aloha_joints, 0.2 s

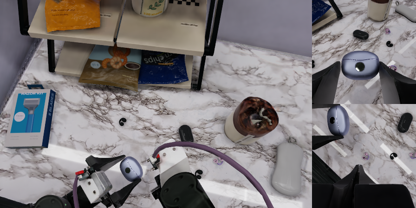R joints 55 78 70 -40 7 6, 213 -23 199, 46 49 -74, 72 -69 -1, 0. L joints -50 59 8 47 -11 -3, 232 81 136, 78 -63 -7, -63 -78 3, 63. Camera 156 -5 777, 38 10 -92, 25 -97 0
[-0.870, 1.029, 0.134, 0.826, -0.185, -0.044, 0.60, 0.963, 1.355, 1.227, -0.702, 0.117, 0.109, 0.00]

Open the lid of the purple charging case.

[-0.743, 0.935, 0.165, 0.786, 0.239, -0.002, 0.21, 0.912, 1.367, 1.356, -0.764, -0.111, -0.118, 0.00]
